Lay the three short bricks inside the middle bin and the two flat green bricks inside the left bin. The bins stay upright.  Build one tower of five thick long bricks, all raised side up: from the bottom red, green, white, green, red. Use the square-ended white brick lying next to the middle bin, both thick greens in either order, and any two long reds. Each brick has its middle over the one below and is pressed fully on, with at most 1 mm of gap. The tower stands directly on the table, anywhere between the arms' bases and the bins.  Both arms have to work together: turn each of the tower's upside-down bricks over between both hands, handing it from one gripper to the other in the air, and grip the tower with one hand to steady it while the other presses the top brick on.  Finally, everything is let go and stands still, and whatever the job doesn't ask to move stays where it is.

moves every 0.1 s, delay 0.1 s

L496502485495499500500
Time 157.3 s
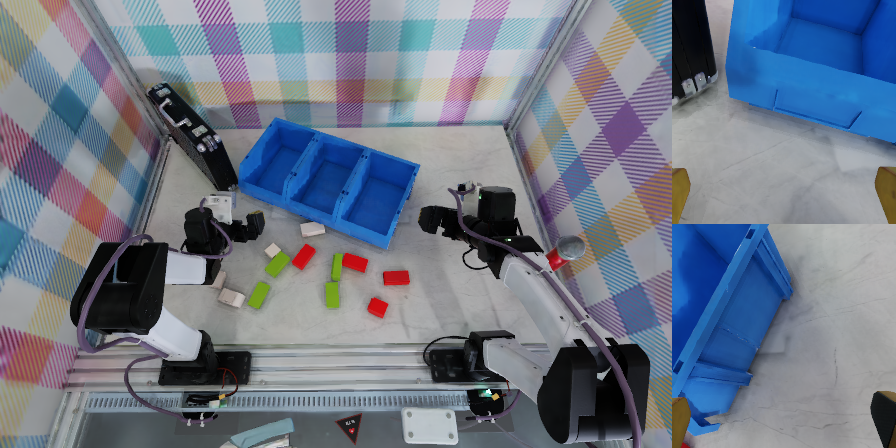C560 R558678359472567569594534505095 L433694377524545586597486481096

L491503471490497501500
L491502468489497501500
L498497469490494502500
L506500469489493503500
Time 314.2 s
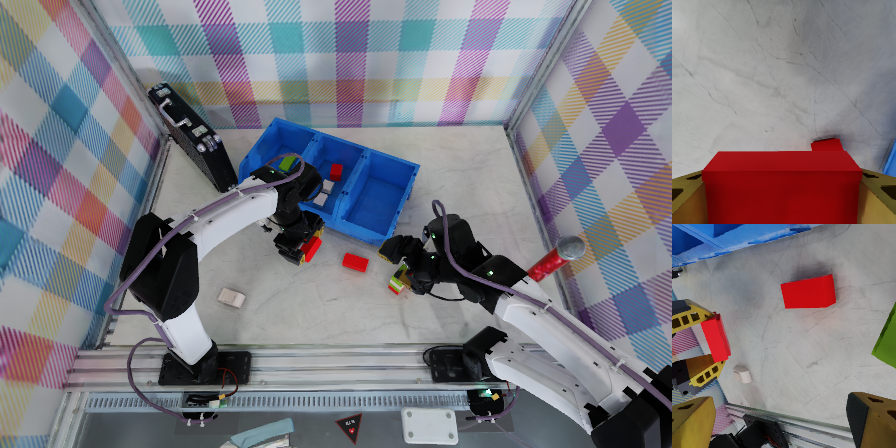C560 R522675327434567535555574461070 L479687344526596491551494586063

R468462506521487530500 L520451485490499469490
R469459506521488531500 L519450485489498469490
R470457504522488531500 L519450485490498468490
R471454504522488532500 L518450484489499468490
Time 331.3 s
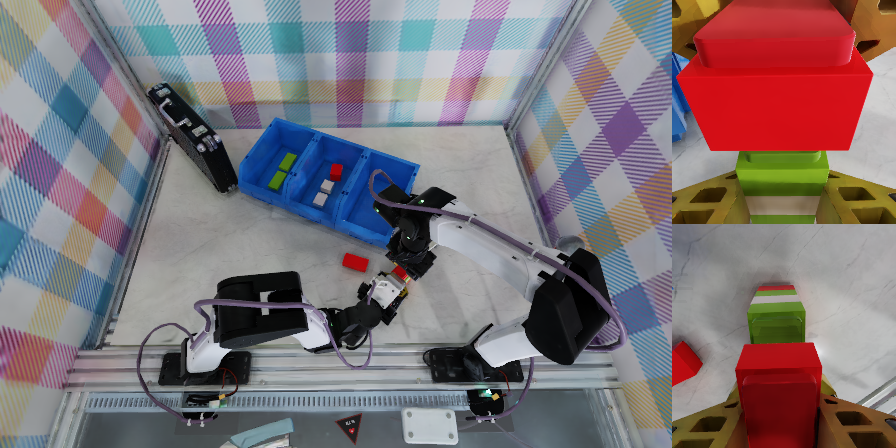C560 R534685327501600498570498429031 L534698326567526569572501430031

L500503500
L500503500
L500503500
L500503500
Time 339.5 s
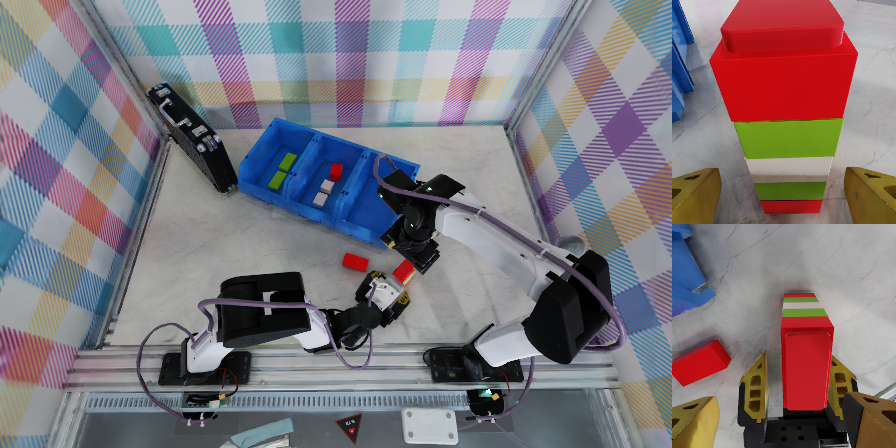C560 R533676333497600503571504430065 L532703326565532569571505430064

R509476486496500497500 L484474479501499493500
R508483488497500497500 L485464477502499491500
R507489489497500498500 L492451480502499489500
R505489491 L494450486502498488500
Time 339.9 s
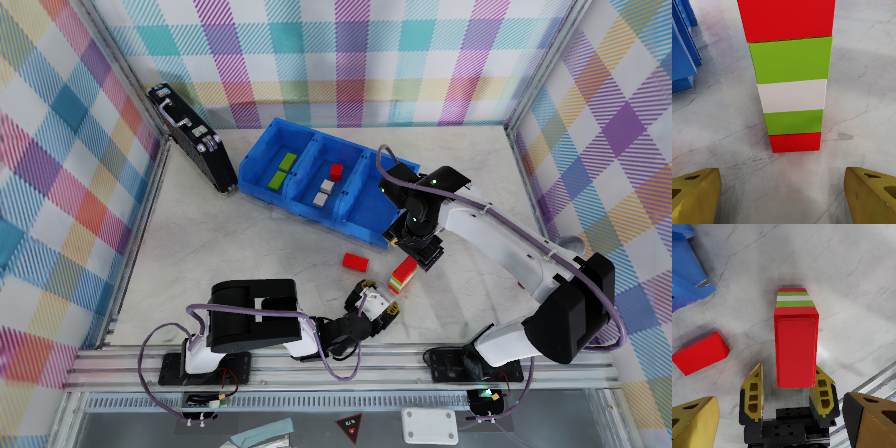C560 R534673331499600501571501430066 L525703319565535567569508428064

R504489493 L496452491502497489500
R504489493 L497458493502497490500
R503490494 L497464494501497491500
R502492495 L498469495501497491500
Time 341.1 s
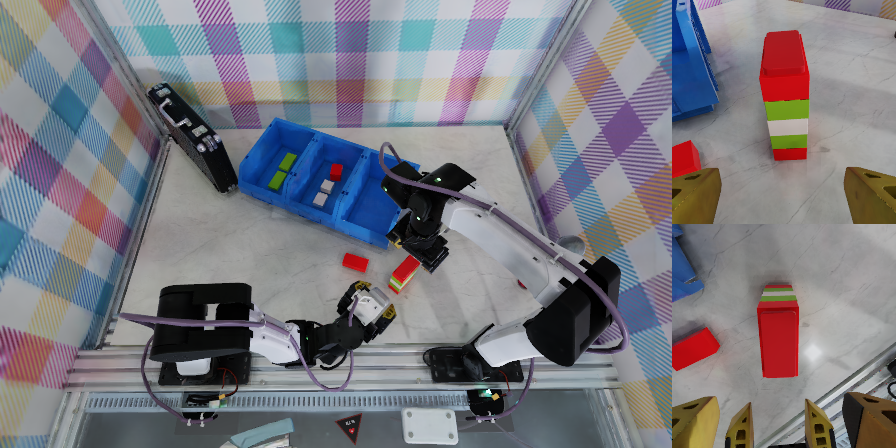C560 R536670329500600499571499430066 L522691315566533568570507429064

L503474499501498491500
L503474499501498490500
L504473499501498490500
L504476499501498491500
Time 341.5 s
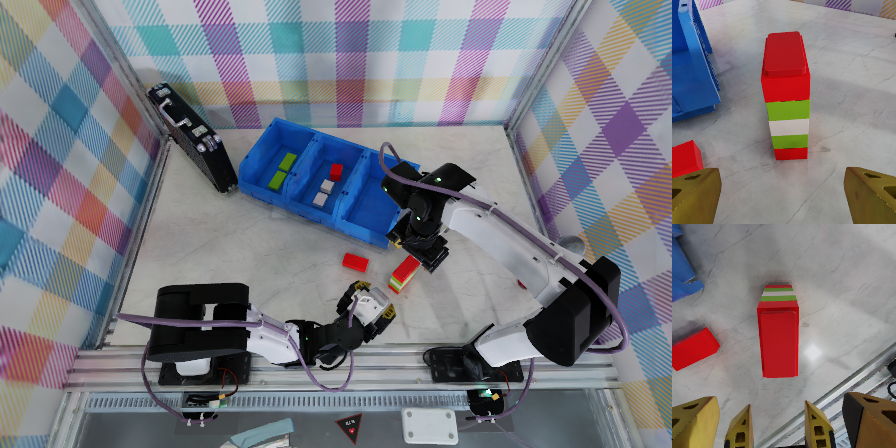C560 R536670329500600499571499430066 L522689315566531568570506429064

L503483500501498493500
L503489501501499495500
L503493501501499496500
L503495500
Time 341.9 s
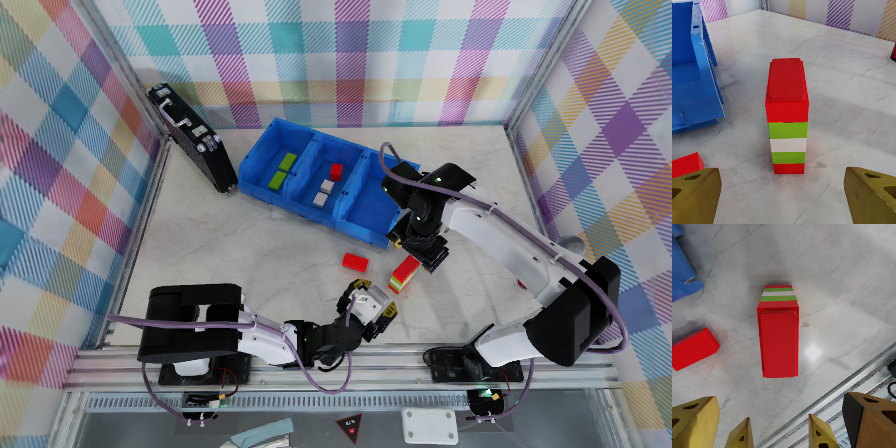C560 R536670329500600499571499430066 L522686315566528569572503430064

L502497500
L502500500
L502501500
L502502500
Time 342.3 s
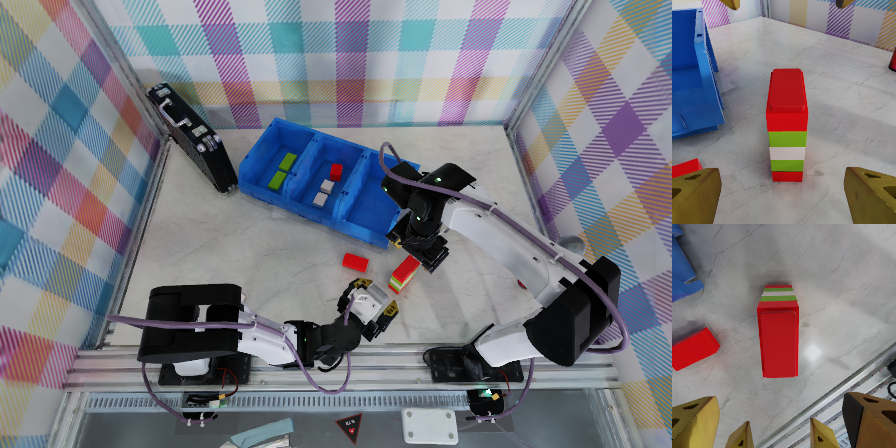C560 R536670329500600499571499430066 L522684315567526570572501431064

L501502500
L501502500
L501502500
L501502500
L501502500
L501502499
L501503499
L500503499
L500503499
L500504500
L500503499
L500503500
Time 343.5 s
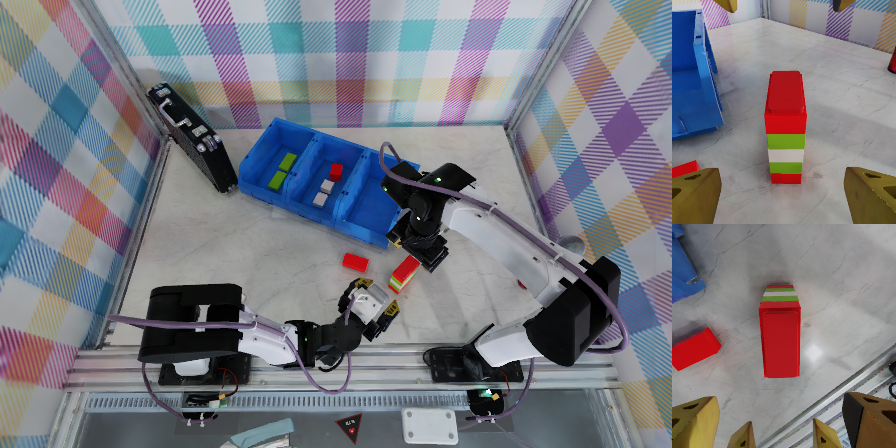C560 R536670329500600500571500430066 L522684315567526570572501431064

hold
hold
hold
hold
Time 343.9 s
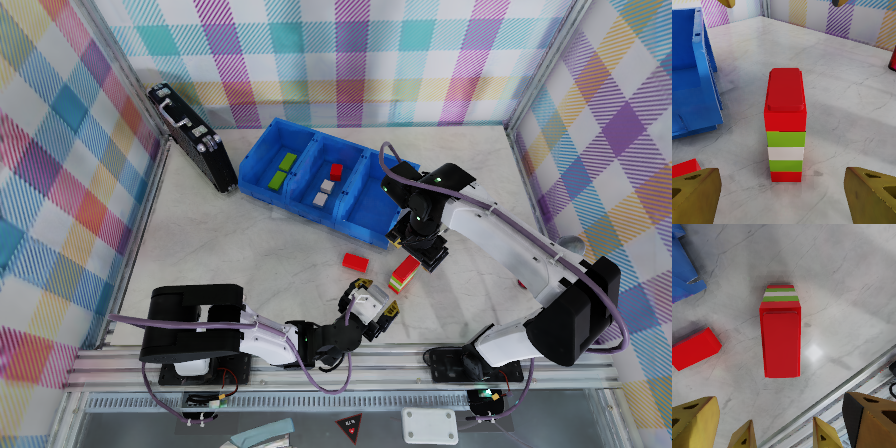C560 R536670329500600500571500430066 L522684315567526570572502431064

hold
hold
hold
hold
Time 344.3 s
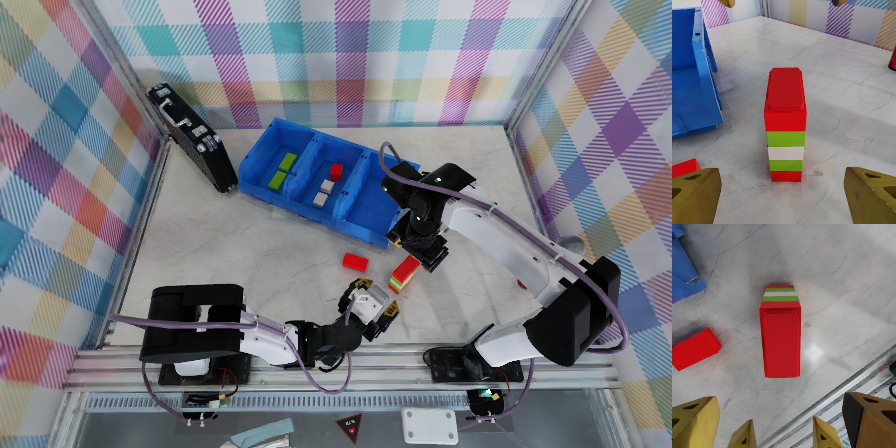C560 R536670329500600500571500430066 L522685315567526570572502431064

hold
hold
hold
hold
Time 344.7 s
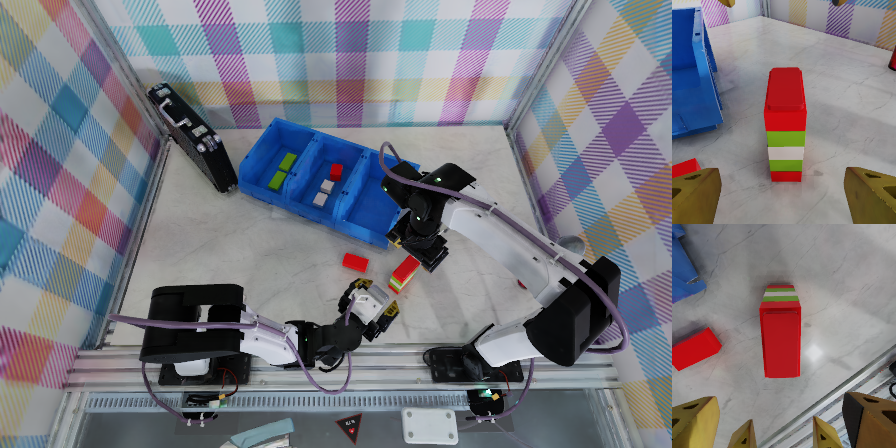C560 R536670329500600500571500430066 L522685315567526570572502431064

done
